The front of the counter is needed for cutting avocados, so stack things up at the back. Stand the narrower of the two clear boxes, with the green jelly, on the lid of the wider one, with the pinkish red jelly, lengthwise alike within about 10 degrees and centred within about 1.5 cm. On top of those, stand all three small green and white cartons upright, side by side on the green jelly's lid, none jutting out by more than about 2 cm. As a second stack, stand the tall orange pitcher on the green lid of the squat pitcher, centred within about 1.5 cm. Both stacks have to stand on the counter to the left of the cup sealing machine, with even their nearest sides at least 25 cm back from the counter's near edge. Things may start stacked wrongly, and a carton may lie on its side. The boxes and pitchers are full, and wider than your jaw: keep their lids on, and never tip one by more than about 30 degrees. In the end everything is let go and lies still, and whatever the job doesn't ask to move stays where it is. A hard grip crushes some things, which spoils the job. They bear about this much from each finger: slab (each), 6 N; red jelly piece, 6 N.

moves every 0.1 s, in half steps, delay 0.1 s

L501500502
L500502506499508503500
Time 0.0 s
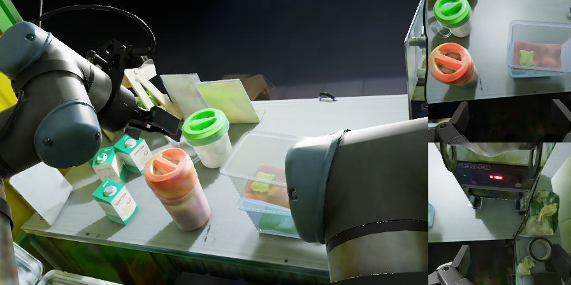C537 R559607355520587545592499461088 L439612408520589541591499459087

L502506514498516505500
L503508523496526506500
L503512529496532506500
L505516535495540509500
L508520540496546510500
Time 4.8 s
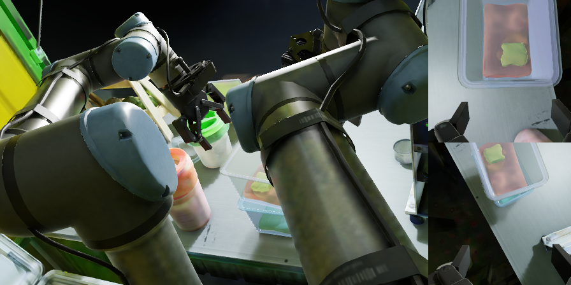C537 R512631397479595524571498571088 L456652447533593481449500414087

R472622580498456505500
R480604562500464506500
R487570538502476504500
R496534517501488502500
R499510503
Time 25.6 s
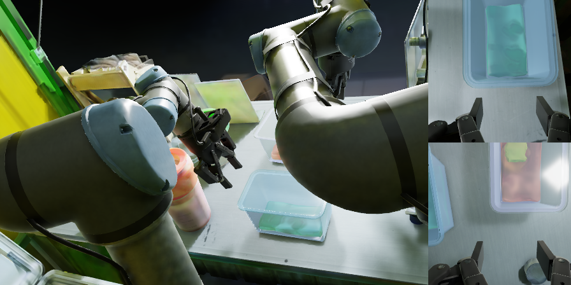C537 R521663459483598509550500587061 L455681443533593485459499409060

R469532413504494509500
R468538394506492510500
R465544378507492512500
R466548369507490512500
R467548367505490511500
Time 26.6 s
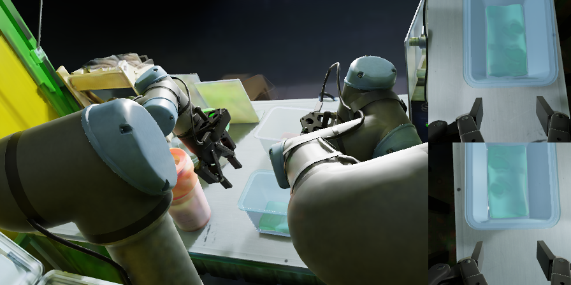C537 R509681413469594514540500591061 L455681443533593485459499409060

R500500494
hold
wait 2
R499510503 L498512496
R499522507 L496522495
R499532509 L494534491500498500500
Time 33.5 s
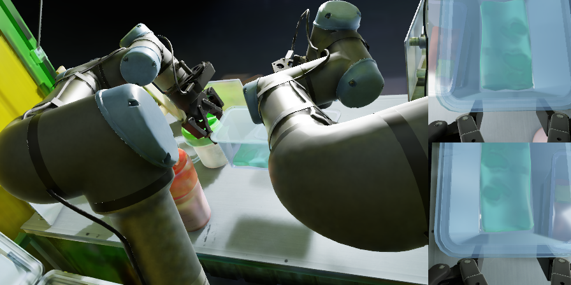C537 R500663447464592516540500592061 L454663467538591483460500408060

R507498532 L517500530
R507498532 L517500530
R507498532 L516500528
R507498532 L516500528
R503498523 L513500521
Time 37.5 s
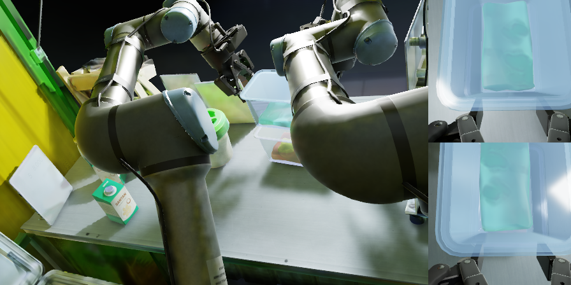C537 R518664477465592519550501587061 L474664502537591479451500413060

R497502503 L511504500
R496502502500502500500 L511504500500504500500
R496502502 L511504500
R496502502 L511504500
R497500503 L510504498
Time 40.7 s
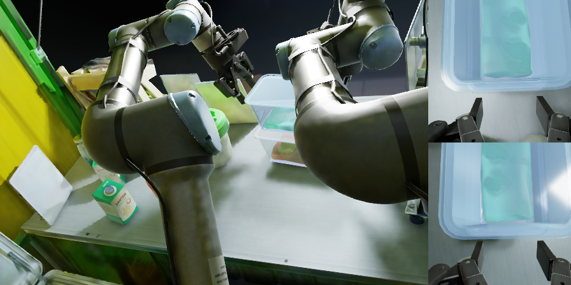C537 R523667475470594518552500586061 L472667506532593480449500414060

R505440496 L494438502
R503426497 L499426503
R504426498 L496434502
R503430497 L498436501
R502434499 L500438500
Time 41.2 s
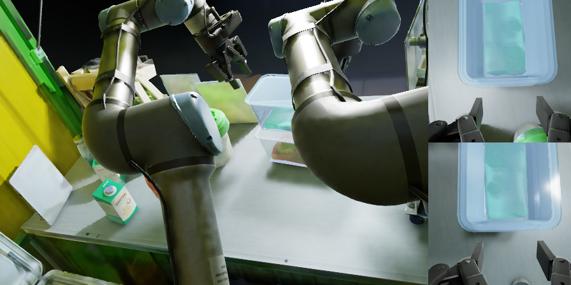C537 R524651474470594518552500586061 L471650506531593481448500414060

R484430493 L490438491
R468424491 L476436484
R448418484 L461434473
R443416482 L457424470
R460444486 L472448479
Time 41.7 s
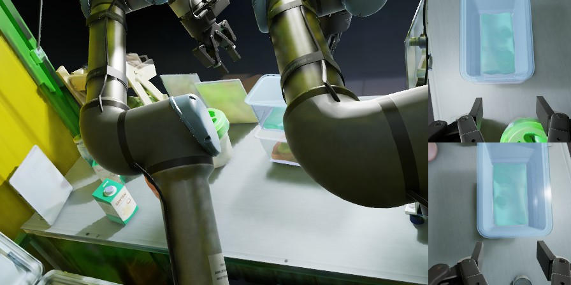C537 R515634472470594518552500586061 L464636502531593481448499414060

R483474494 L488476492
hold
hold
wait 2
L495500498
L475500497500498500500
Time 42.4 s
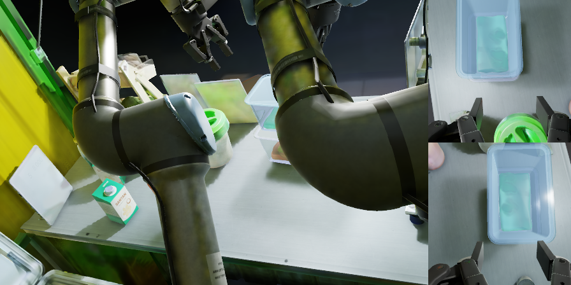C537 R514633471470594518552500586061 L463634501531593481448500414060

L448502495499494498500
L418506490499490498500
L397510481498488496500
L380514471496488495500
L369518460496486495500
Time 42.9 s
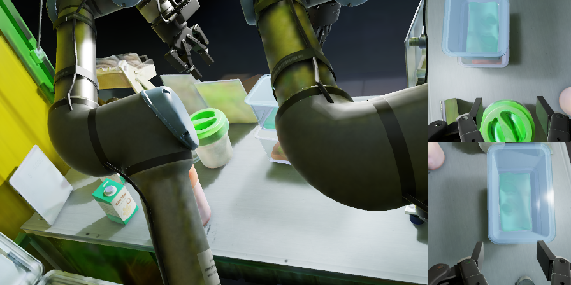C537 R514632471470594518552500586061 L445636498534592482455499411060

L365526445498484494500
L365532430498484494500
L372538414497484493500
L382542406497484493500
L396544398499482492500
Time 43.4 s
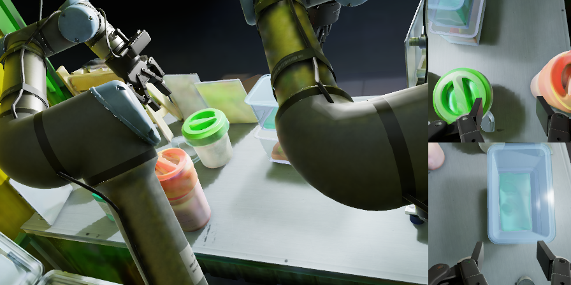C537 R514632471470594518552500586061 L415644482540590484466499406060

L410544396500484494500
L428546398500484494500
L445544408500488494500
L459538422500490494500
L473528440500492496500
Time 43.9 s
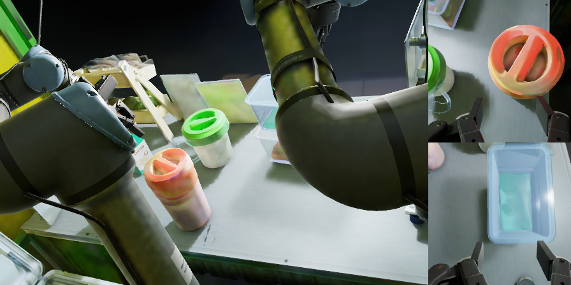C537 R514632471470594518552500586061 L399654460547588489477500403060

L484516461499494498500
L496506484
hold
hold
hold
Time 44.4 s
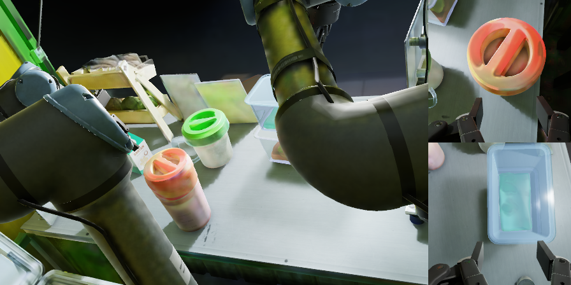C537 R514632471470594518552500586061 L397656455547587490479500402060

hold
R494504502
R475510508502498504500
R448522515506496509500
R419536518508494514500
R395546517510492520500
R376544514514490523500
R360548505515488526500
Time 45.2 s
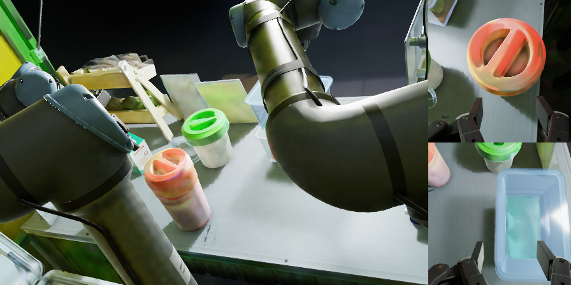C537 R496640475459588522547500588061 L397656455547587490479500402060

R350550492513488527500
R345550475512486530500
R347546459512484530500
R353542446512482530500
R362536433510482530500
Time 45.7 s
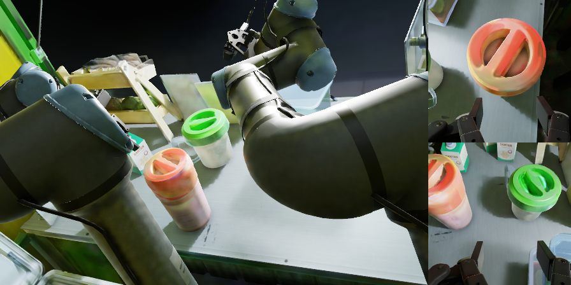C537 R461650469438574525537500593061 L397656455548587490479500402060

R376532423509482529500
R391526419508482525500
R409522420506482521500
R428516430503486518500
R449512443503490514500
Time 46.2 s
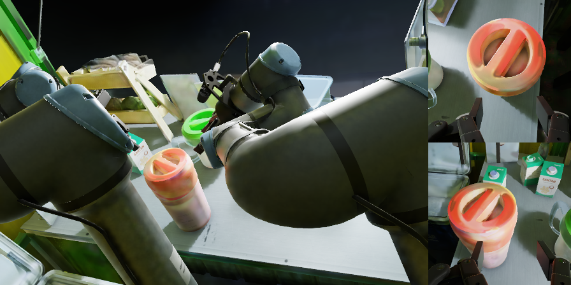C537 R437656452422559519524500597061 L397656455548587490479500402060

R470506463501494508500
R488502481
R498500494
hold
hold
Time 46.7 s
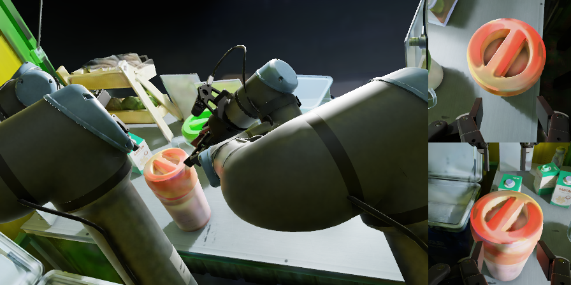C537 R433657447419556517521500598061 L397656455548587490479500402060

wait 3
R500512500 L500512500
R498524501 L500524500
R498536501 L500534500
R498538501 L500534500
R499536503 L500534500
R499536503 L499534503
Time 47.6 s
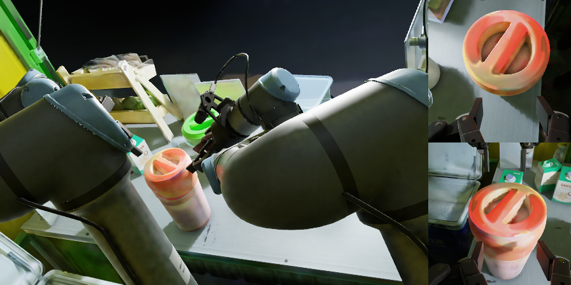C537 R433663447419556517521500598061 L397663455548587490479500402060

R498532501 L499530503
R500534500 L500530500
R498534501 L500532500
R498538501 L500534500
R498536501 L499534503
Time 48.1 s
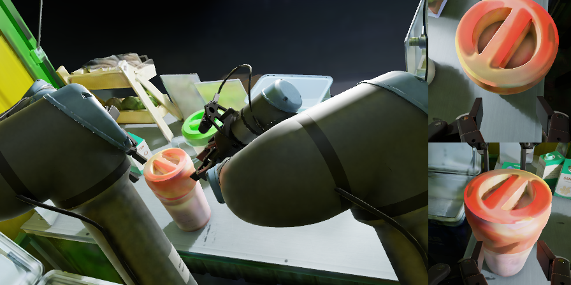C537 R433670447419556517521500598061 L397670455548587490479500402060

R500536500 L500534500
R501536502 L501534502
R500532500 L500530500
R498532501 L501530502
R498532501 L500530500
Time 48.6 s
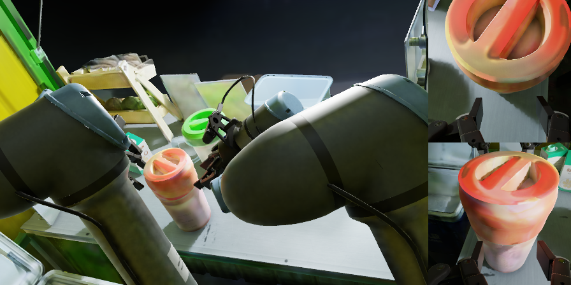C537 R432677447419556517521500598061 L397677455548587490479500402060

R499534503 L500530500
R501530502 L500526500
R500528500 L498524501
R500522500 L499520503
R496520502501500502500 L503518501
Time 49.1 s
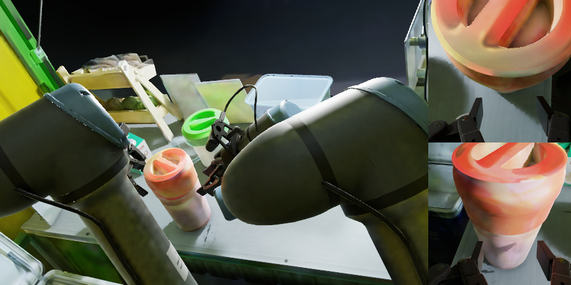C537 R432682447419556517521500598061 L397682455548587490479500402060

R494518502 L504516500501500497500
R492518501502500504500 L506516498500500496500
R492514501 L506514498
R494510502 L502510499
R494508502499500503500 L504508500498500496500
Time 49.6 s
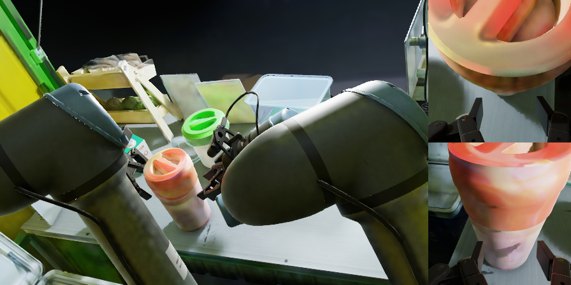C537 R431686448418554518521500598061 L399685455549586490479500402060

R494508502500500504500 L506506500
R493508503 L506506500
R494508502502500504500 L504506500501500497500
R494506502 L504506500500500496500
R494508502502500504500 L504506500
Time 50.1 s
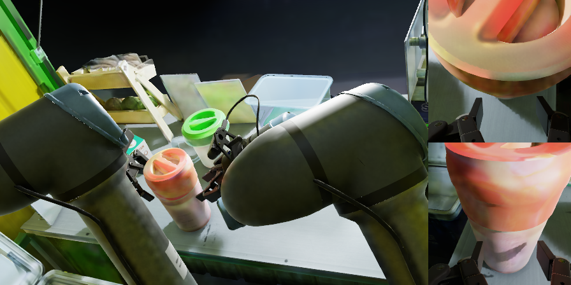C537 R430687448416552518521500598061 L400686455552585489479500402060

R494508502 L504504498
R494506502 L502502499499500498500
R496502502 L504502498
R494502502 L504502500
R494502502 L503500501
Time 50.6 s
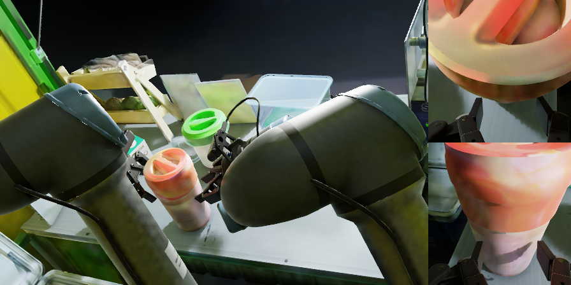C537 R428687448416551518521500598061 L401687454553584489479500402060

R494502502 L504500500
R494502502 L504500498
R494504502 L504500500
R494504502501500502500 L504500500
R494502502 L504500500
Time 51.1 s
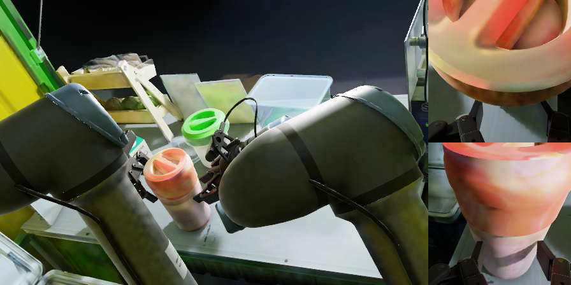C537 R427688448416551518521500598061 L402688454553584488479500402060

R493502503 L506498500
R494502502 L504498500
R497502503 L504498500
hold
L504498498
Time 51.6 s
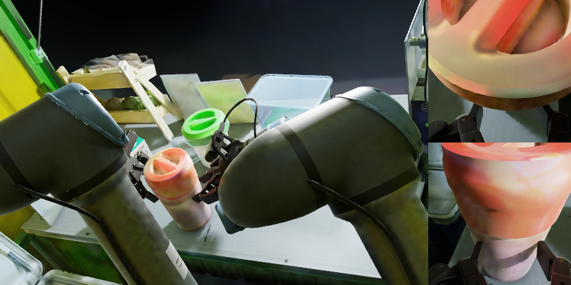C537 R427688449415550518521500598061 L402687454553584489479500402060

L504498498
L504498498
L504498498
L504498498
L504498498
R498498501 L504494498
R498494501 L504490498
R499476503 L505472502
R499458507 L505456507
R502440521 L508442519
R505434533 L512436530
R509430537 L514434535
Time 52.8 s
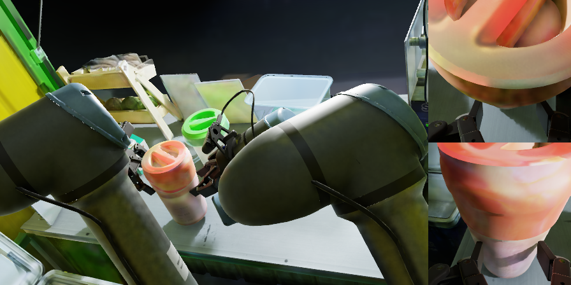C537 R427680451416550518521501598061 L403679457553584489479500402060

R509428537 L514434535
R508428536 L514436533
R507428538 L514436535
R509428537 L514436535
R509430537 L514438535
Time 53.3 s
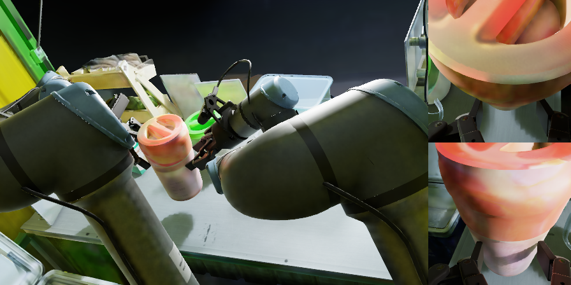C537 R430665460416550518521501598061 L405664465553584489479500402060

R509428537 L514436535
R507428538 L514438533
R509430537 L514438535
R509432537 L516440534
R510444541 L518452538
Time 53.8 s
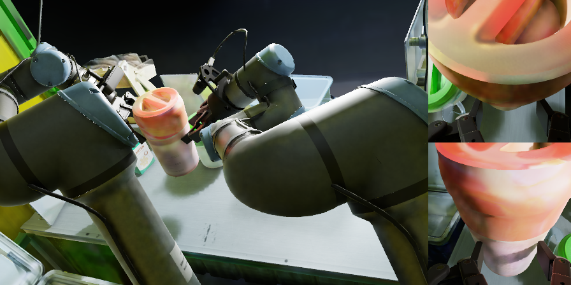C537 R432649469416550518521500598061 L408648474553584489480500402061

R510458546 L517464543
R508480542 L516482539
R507490538 L515492533
R507496534 L514498529
R507496527 L514500523
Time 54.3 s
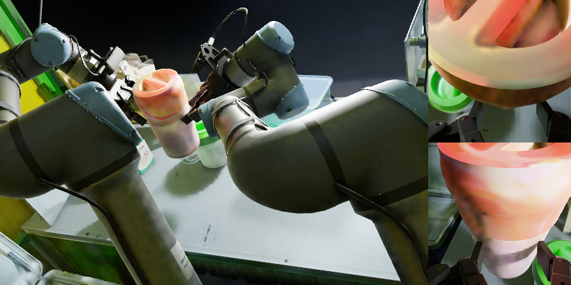C537 R434646477415550518521500598061 L410645483553584489480500402061

R506496526 L514498523
R505498528 L514500524
R505498535 L515498531
R507498534 L515500531
R507498532 L516500528
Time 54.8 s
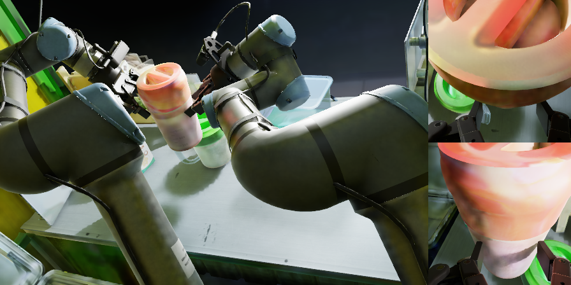C537 R436646483415550518521500598061 L411645489553584489480500402061

R507498532 L516500528
R507498534 L516500528
R505498522 L512498519
R505498522 L514500518
R504498524 L513500521
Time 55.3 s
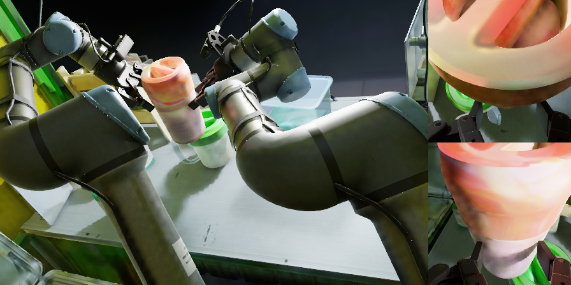C537 R438646489415550518521500598061 L413645494553584489480500402061

R507498534 L517500530
R507498532 L516498528
R506498530 L516498528
R505498528 L515498526
R504500526 L514500524
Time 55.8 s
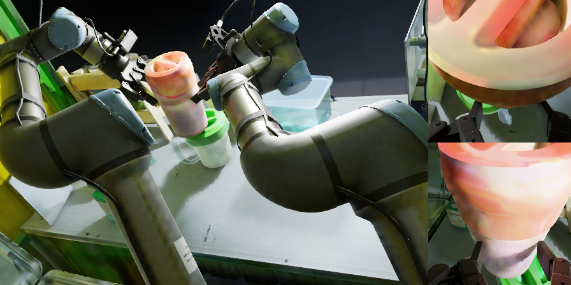C537 R440646497415550518521500598061 L415645502553584489480500402061

R503500523 L515500520
R502498521 L513500516
R503498518 L513498516
R503498518 L512498514
R502500516 L512500513
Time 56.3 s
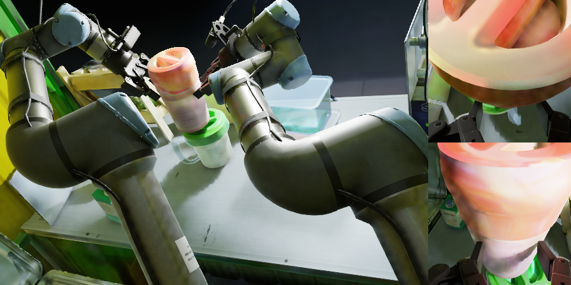C537 R441646501415550518521500598061 L416645506553584489480500402061

R502500514 L511500511
R501498513 L513500510
R500498511 L512498508
R500498511 L512500508
R499498507 L510500504
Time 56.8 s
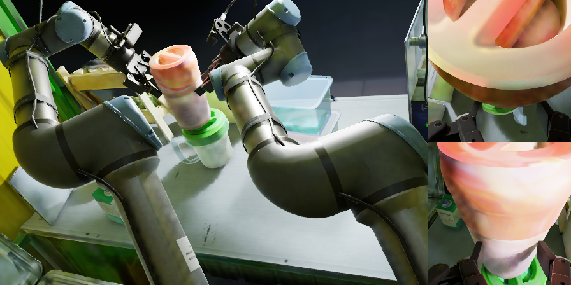C537 R442646504416550518521500598061 L417645509553584489480500402061

R499500507 L510500504
R498502505 L510502503
R499502507 L510502504
R500502504 L510504503
R500502504 L510502503
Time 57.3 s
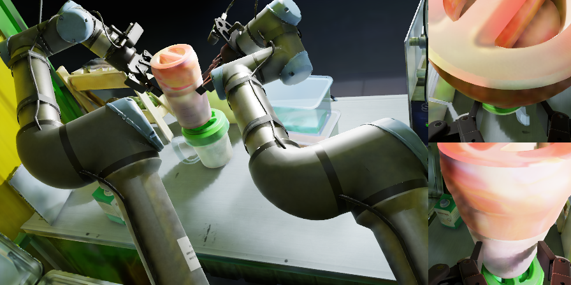C537 R442646505415550518521500598061 L417646510553584489480500402061

R500502504 L510502503
R498502505 L510502503
R498502505 L510502503
R498502505 L510502503
R498502505 L510502503
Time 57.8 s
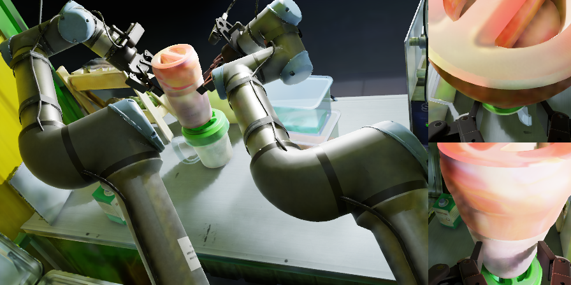C537 R442647506415550518521500598061 L418646511553584489480500402061

R500500504 L510502503
R500502504 L510502503
R500502504 L510502503
R498502505 L510502503
L509502501
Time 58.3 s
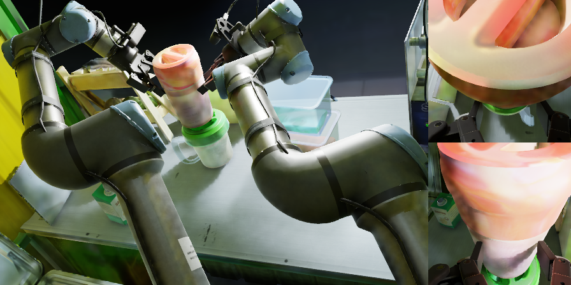C537 R443648507415550518521500598061 L418647512553584489480500402061

L508500499
L507498497
L509498496
L509498496
L507500497
R497498499 L507496497
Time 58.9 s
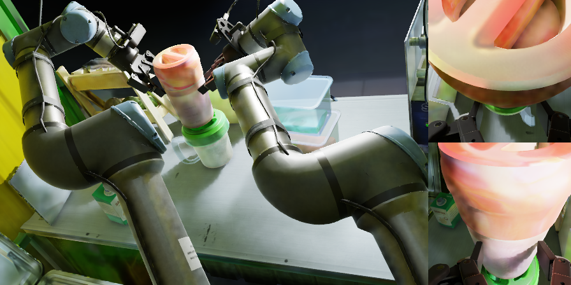C537 R443648507415550518521500598061 L418647512553584489480500402061

R497498499 L507496497
R500502496 L513504495
R504504494 L516510491
R504508494 L514514492
R501506497 L510510494
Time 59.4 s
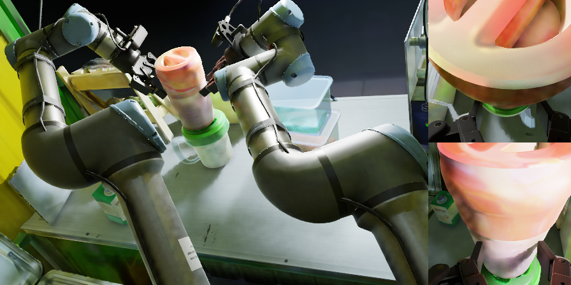C537 R444650506416550518521501598061 L419649512553584489480500402061

L507506497
R502500499 L506502498
R504502498 L504500498
R504502498 L502502499
R512502497 L492502501
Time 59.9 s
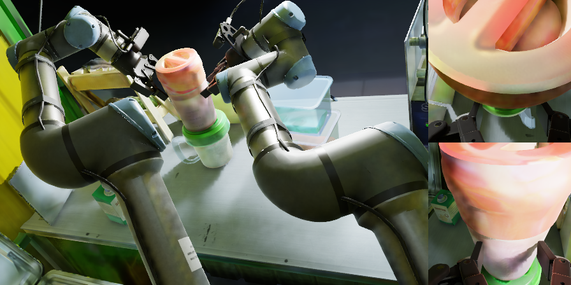C537 R444651506415550518521500598061 L419650511553584489480500402060

R520498496 L483500505
R529492497498500496500 L473494507502500504500
R527488498500500494500 L471490509500500506500
R527486498498500490500 L471488508502500510500
R527486498498500490500 L471488509502500510500
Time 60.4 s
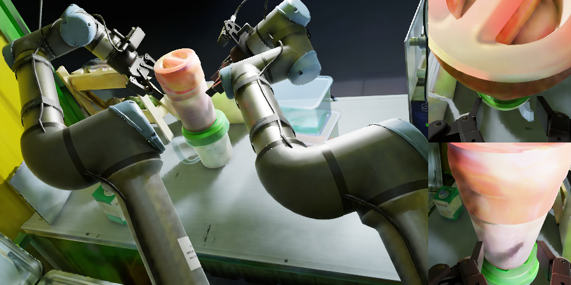C537 R449650505417554517521501598061 L414649513550586489479499402060

R520472492499500492500 L473474492503500507500
R511456485 L476456478
R504444477 L481446458
R500440474 L483436453
R498436473500500500527 L485434448500500500527
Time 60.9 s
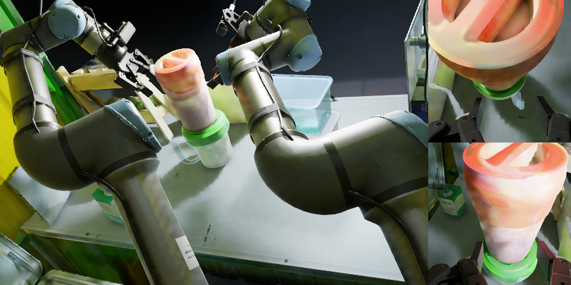C537 R451640502419556517521500598061 L410640507548587490479500402060

R497436471500500500527 L483434448500500500527
R499460481500500500526 L489458468501500502527
R499484492500500500513 L494480485501500502515
hold
hold
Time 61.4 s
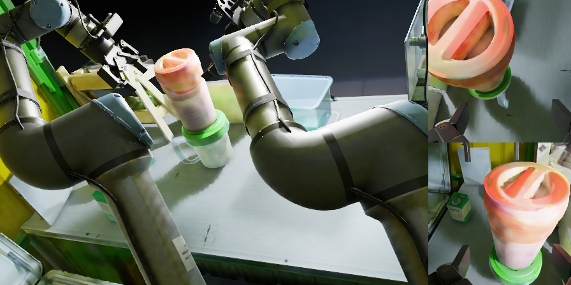C537 R450632498419556517521500598088 L408632501547587490479500402087

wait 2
L494502500
L478514500504504505500
L454534499508508510500
L431554494511512515500
L413570488511514517500
L400582478513516521500
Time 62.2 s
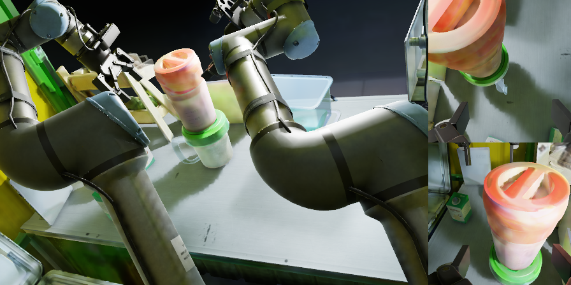C537 R450633498419556517521500598088 L395643500538592492472504404087

L394592468514516524500
L390598454513518527500
L394600442511518528500
L400598429509518529500
L409592420509518527500
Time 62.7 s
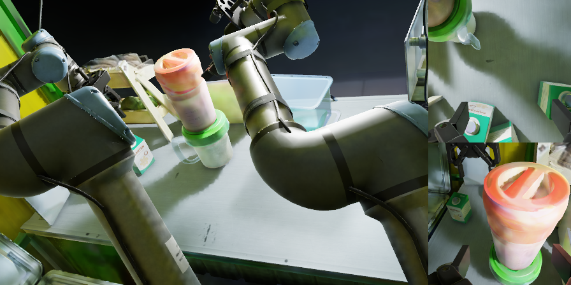C537 R450633498419556517521500598088 L374663489519598497459505409087

L421584418506516526500
L435572421505514522500
L451560427504510520500
L463544442502508514500
L478526462500506511500
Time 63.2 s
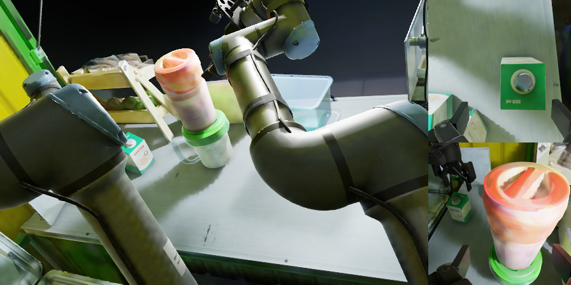C537 R450633498419556517521500598088 L360679472502600500449501414087

L489510483
L496502495
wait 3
R500494496
R497480486499502498500
R494456470498506496500
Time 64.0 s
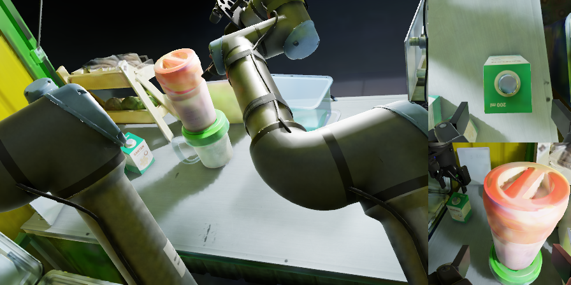C537 R450631497419556518522501598088 L358680470500600500448499415087

R491430452498510494500
R492414432498512494500
R493406414500514494500
R496400394500516494500
R501400376500518494500
